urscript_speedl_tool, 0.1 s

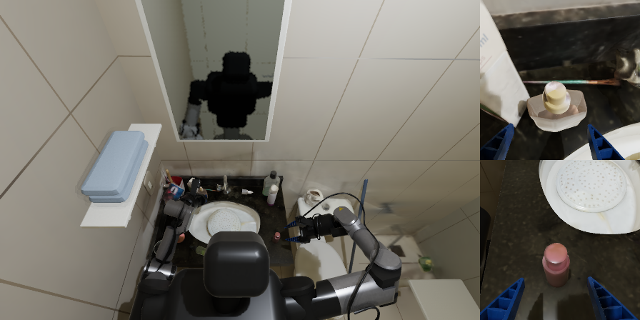R 249 1014 399, -77 63 4, 5 1 100, 55. L -213 1046 630, 13 67 73, 99 -1 -17, 60. Camera 1114, 1 76 65, 100 -1 0

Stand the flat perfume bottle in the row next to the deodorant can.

speedl(in_tool([0.000, 0.000, 0.000, 0.00, 0.00, 0.00]), a=5) # right
rq_move(115) # right
speedl(in_tool([0.014, 0.009, 0.051, 0.00, 0.00, 0.00]), a=5) # left
rq_move(103) # left
